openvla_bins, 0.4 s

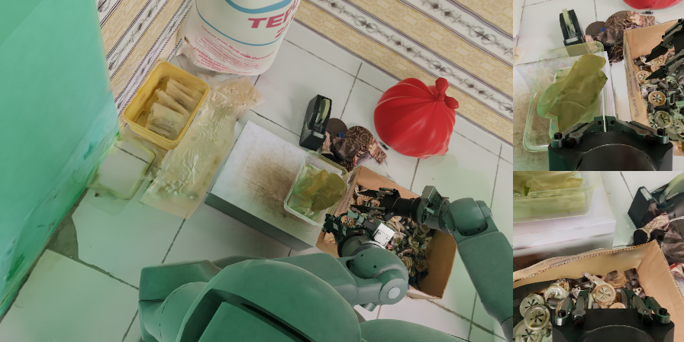R 292 83 1108, -67 -9 74, 55 -74 40, 45. L 178 112 962, -13 -25 96, 81 54 25, 2. Camera 1034, 26 -30 -92

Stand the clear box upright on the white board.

128 128 128 128 128 128 122 127 128 133 129 129 129 50
